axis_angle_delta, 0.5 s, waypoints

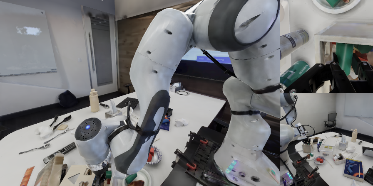R 419 385 130, 21 -21 -95, -62 73 -30, 29. Camera 78 553 654, 62 -71 -34, -75 -67 3

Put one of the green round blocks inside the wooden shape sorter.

position: 0.5 -0.1 -2.0; rotation: 0.14 -0.94 0.30 1.8; gripper: 0.0
